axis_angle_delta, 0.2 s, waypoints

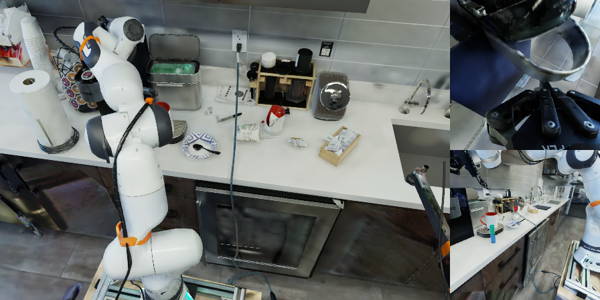R 781 444 415, 62 65 -44, 0 55 83, 0. Camera -344 -265 1112, 65 14 -75, 20 -98 0

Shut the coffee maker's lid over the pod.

position: -4.4 0.9 1.1; rotation: -0.70 -0.66 0.27 10.9; gripper: 0.0
